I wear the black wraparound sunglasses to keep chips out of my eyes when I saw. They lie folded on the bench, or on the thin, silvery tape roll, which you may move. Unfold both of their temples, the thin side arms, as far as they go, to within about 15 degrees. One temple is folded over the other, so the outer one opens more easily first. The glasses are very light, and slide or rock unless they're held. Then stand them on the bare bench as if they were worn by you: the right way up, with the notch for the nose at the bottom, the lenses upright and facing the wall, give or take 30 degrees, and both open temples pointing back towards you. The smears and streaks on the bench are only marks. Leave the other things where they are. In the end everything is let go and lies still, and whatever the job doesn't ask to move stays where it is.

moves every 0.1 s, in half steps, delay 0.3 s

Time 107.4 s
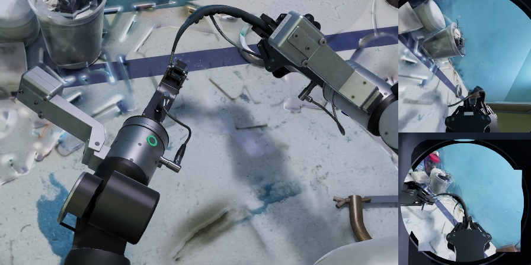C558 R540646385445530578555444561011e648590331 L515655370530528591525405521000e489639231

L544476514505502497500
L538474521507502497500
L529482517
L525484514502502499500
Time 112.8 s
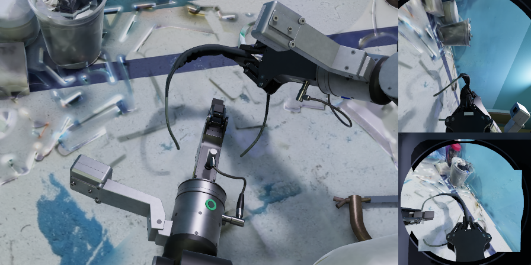C558 R535661381438562548532464588011e646584334 L526657359517516597505401515000e487636221

R485544494474482488490e463510518
R487540495476486488490
R492528498483492492490
R492522498487492493490
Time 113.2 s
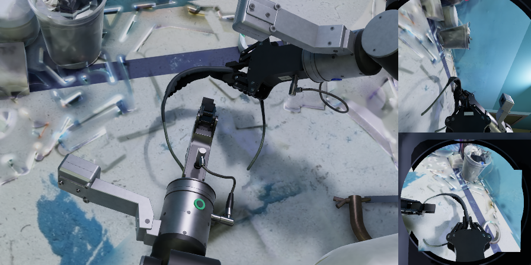C558 R532670378439575525517481597011e640584337 L525657359517516597505401515000e485635220

R495524495489492493490
R495520497491494496490
R497516495493496496490
R499516498495498497490
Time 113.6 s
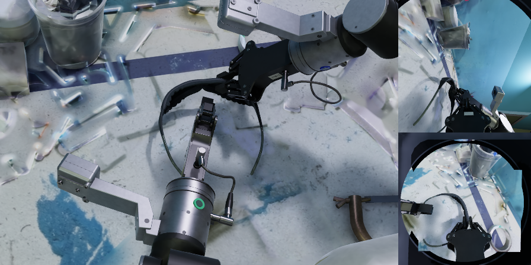C558 R530675378442580513509491599011e634584340 L524657359517516597505401515000e485635220

R499518496
R501520496
R501518494
R501516496
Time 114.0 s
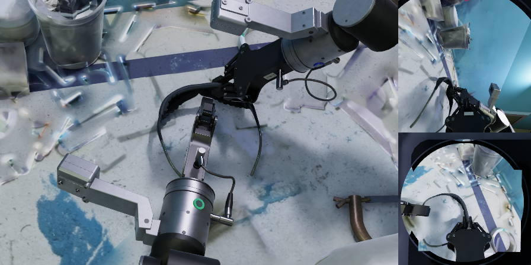C558 R529678378443581510508494600011e631585341 L524657359517516597505401515000e485635220

R501510496
R503506497
R503504497
R503504497
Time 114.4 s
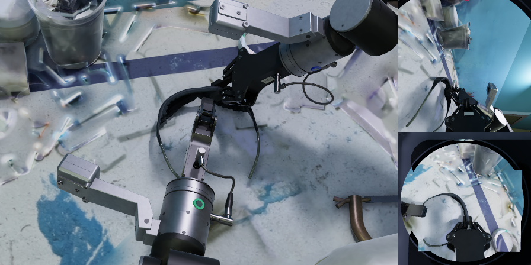C558 R529680378443582509507494600011e630586341 L524657359517516597505401515000e485635220

R501504496
R501504496
R500504498
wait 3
R500500498500500500518
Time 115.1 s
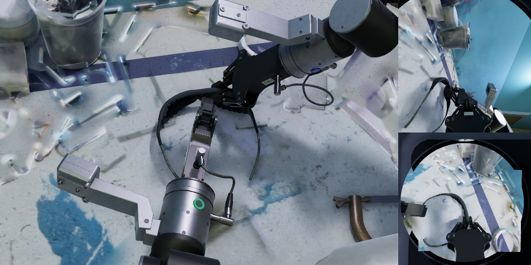C558 R529680377443582509507494600011e630586341 L524657359517516597505401515000e485635220

R500500498500500500518
R500500500500500500514
hold
hold
hold
